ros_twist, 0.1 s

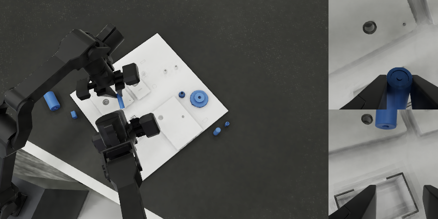R 340 -4 85, 61 25 -76, 59 -78 22, 28. L 410 60 94, -10 -31 -94, 54 -82 21, 12. Camera 185 -180 897, 27 11 -96, 34 -94 -1

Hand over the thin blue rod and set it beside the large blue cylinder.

right_twist: {linear: {x: 0.000, y: 0.000, z: 0.000}, angular: {x: 0.00, y: 0.00, z: 0.00}}
right_gripper: {position: 0.028}
left_twist: {linear: {x: 0.009, y: 0.108, z: -0.032}, angular: {x: 0.25, y: -0.16, z: -0.48}}
left_gripper: {position: 0.006}
